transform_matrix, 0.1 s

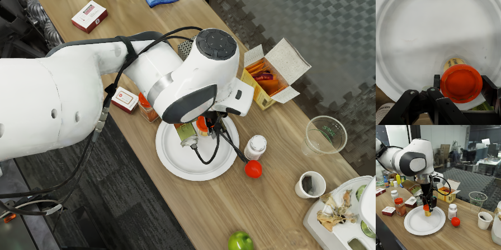R 686 38 50, 0 0 -100, 16 99 0, 51. Camera 468 -210 833, 20 32 -93, 84 -54 0
matrix: -0.988 0.156 0.005 0.686 0.156 0.988 0.000 0.038 -0.005 0.001 -1.000 0.050; gripper: 0.051

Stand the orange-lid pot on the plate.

matrix: -0.988 0.153 -0.004 0.684 0.153 0.988 -0.002 0.036 0.004 -0.002 -1.000 0.050; gripper: 0.010
